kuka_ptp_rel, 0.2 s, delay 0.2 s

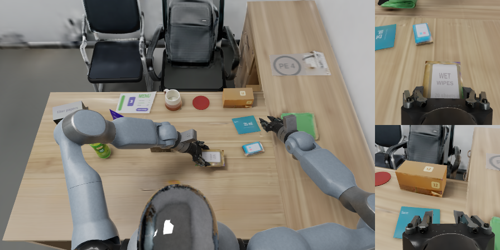R joints 0 17 -52 90 83 -15 4, 628 -378 93, 76 21 -61, 26 -97 0, 40. L joints 135 74 -71 -92 -87 3 19, 442 -113 54, 0 -63 -77, -100 -1 1, 69. Camera -41 -21 1197, 50 1 -87, 0 -100 -1

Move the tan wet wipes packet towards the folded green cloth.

R: GRIP(40.1)
L: PTP_REL {A1 2.01, A2 -0.50, A3 -1.25, A4 0.93, A5 1.85, A6 0.82, A7 -0.07}
L: GRIP(28.1)
